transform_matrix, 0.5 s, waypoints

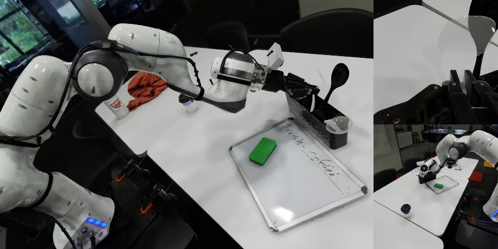R 783 -351 144, 44 -74 -51, -81 -58 13, 15. Camera 215 -632 684, 29 73 -62, 66 -62 -42
matrix: 0.393 -0.807 0.441 0.783 -0.353 -0.575 -0.738 -0.351 0.849 0.134 -0.511 0.144; gripper: 0.015

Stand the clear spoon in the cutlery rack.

matrix: 0.382 -0.813 0.440 0.783 -0.357 -0.569 -0.741 -0.355 0.852 0.126 -0.508 0.145; gripper: 0.000
